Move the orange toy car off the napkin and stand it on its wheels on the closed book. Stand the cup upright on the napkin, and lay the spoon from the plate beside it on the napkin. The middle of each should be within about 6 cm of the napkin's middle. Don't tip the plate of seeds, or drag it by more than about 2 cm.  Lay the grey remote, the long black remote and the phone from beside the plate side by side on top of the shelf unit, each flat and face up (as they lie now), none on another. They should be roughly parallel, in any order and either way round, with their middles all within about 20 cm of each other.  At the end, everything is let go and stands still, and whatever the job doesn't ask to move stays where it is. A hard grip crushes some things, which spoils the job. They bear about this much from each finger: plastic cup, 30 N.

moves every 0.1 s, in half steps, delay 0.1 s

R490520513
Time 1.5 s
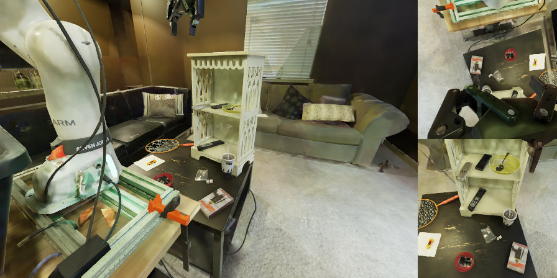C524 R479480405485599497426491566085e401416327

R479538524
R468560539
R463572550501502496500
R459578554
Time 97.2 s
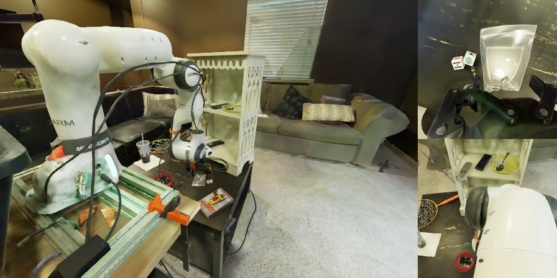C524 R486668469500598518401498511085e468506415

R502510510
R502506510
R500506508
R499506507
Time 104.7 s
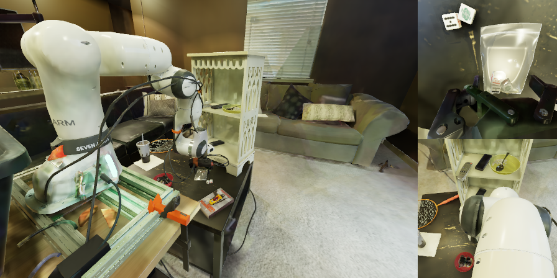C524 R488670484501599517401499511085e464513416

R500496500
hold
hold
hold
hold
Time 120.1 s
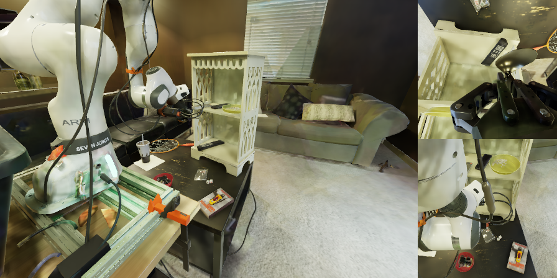C524 R469575486532578553413501550007e429437412

R470566534
R470570534501496501493
R468572536500494500493
R458578540500492500493
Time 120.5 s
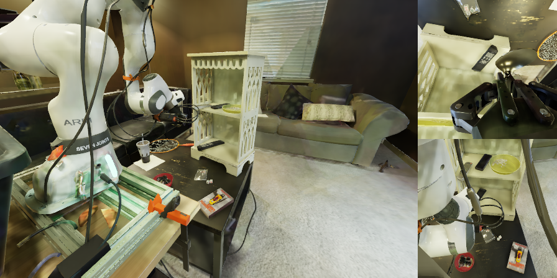C524 R461583489528580554411501545007e426443418

R468568536
R462572536501494501493
R461574537500494503493
R454580539500494503493
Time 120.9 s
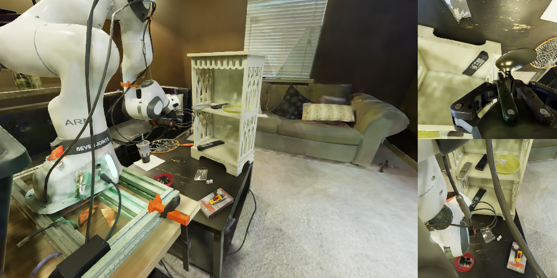C524 R452591492524581554408502539007e423449423

R467568535
R464572535501494501493
R461576535501494501493
R454582539501492501493
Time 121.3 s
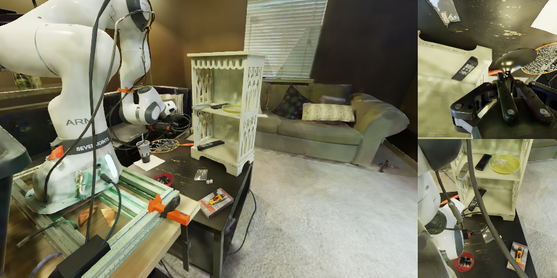C524 R444599495521582554406501534007e420456426

R465572533
R462574536500494500493
R461578535500492500493
R453582538499490501493
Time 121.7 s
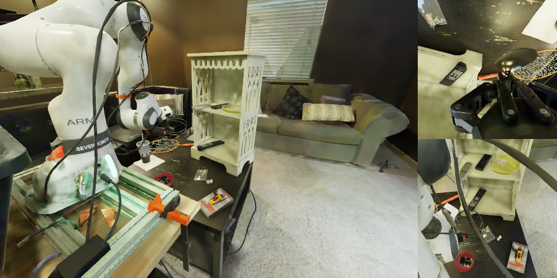C524 R435606498517582554404501529007e416463429

R465574533499494501493e465572522
R462578533497492500493e464576520
R460582533497492500493
R453588535496490501493
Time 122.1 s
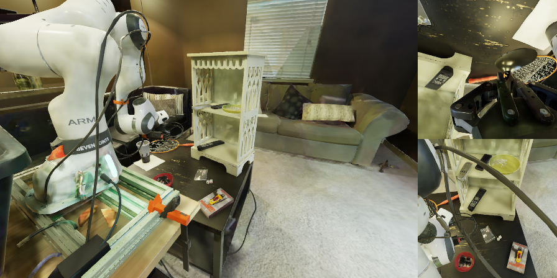C524 R426614501513583555403500523007e412470432

R465578530496494501493
R464582532496492501493
R460584533496492501493
R453590535494490503493
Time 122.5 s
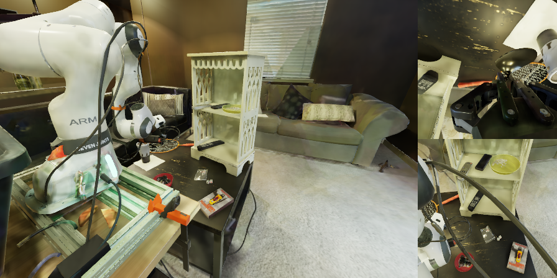C524 R418622504509583554401500517007e408477433

R462580530496494501493
R460582530496492501493e470580505
R457586530496490501493
R448592533494490500493
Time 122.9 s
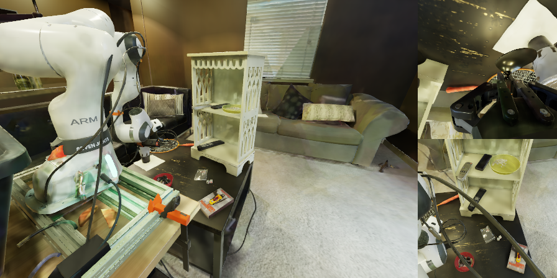C524 R409630506505584554401499510007e405485434

R464582529496494501493
R462588528497494500493
R465594525497494500493
R459604525500494500493
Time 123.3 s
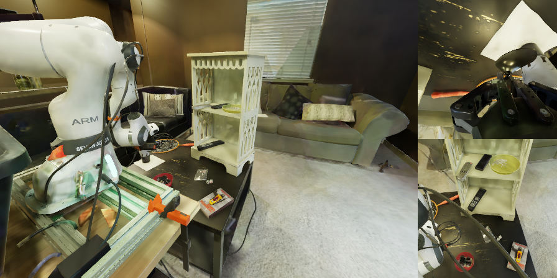C524 R401638509502585552400499505007e401493433

R471590522
R475592517501496499493
R482590516
R486586514503500500493
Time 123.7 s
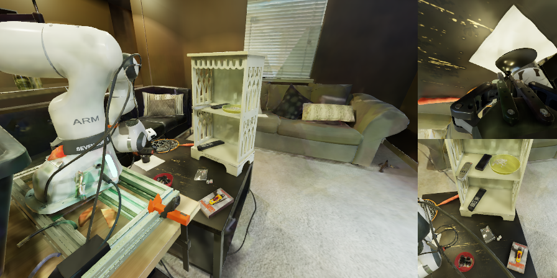C524 R395648510499585553400499501007e398503432

R492578514
R499564513
R503558511501502499493
R506552511
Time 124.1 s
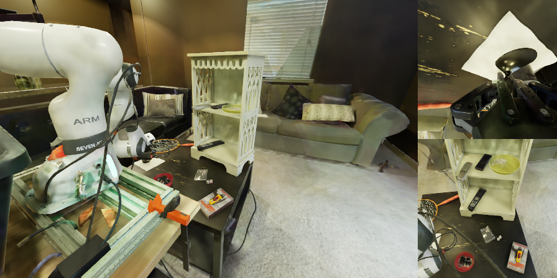C524 R392654511498584554400498499007e397510430

R507550510
R507546507
R509546506
R511546505
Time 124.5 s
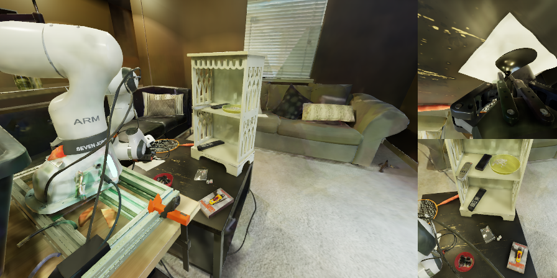C524 R391657511498584554400498499007e397514429

R513548504
R514544503
R514538503
R511532503
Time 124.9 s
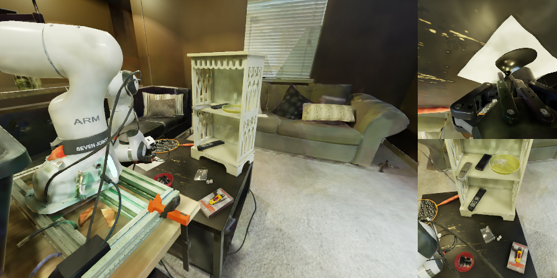C524 R391660511498584555400498498007e397517428

R511528503
R511526503
R510522501
R507518498
